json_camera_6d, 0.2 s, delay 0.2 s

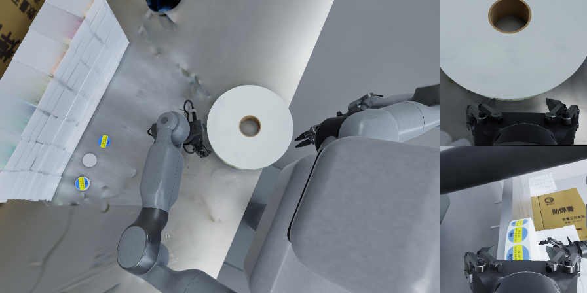R 285 -12 1214, -91 41 11, -23 -27 -93, 89. L -45 -23 1215, 36 8 93, 20 97 -16, 89. Camera 1230, 0 -17 -99
{"right": {"position": [0.285, -0.012, 1.214], "rotation": [0.354, 0.870, -0.342, -0.234, -0.272, -0.934], "gripper": 0.089}, "left": {"position": [-0.045, -0.023, 1.215], "rotation": [0.913, -0.243, -0.327, 0.199, 0.966, -0.163], "gripper": 0.089}}

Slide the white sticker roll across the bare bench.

{"right": {"position": [0.285, -0.012, 1.214], "rotation": [0.354, 0.870, -0.343, -0.235, -0.272, -0.933], "gripper": 0.089}, "left": {"position": [-0.065, 0.013, 1.181], "rotation": [0.889, -0.305, -0.342, 0.262, 0.950, -0.167], "gripper": 0.089}}
